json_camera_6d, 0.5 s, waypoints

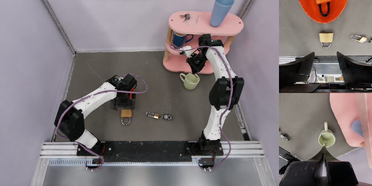R 324 -130 962, -24 27 93, 64 -68 36, 1. L -89 87 917, 2 34 94, 100 2 -3, 83. Camera 949, -4 -49 -87
{"right": {"position": [0.324, -0.130, 0.962], "rotation": [-0.730, -0.683, 0.005, 0.638, -0.679, 0.363], "gripper": 0.001}, "left": {"position": [-0.089, 0.087, 0.917], "rotation": [0.031, -0.940, 0.339, 0.999, 0.022, -0.030], "gripper": 0.083}}

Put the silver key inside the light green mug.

{"right": {"position": [0.328, -0.129, 0.978], "rotation": [-0.728, -0.685, 0.010, 0.640, -0.675, 0.367], "gripper": 0.000}, "left": {"position": [-0.088, 0.088, 0.919], "rotation": [0.032, -0.938, 0.344, 0.999, 0.022, -0.031], "gripper": 0.084}}
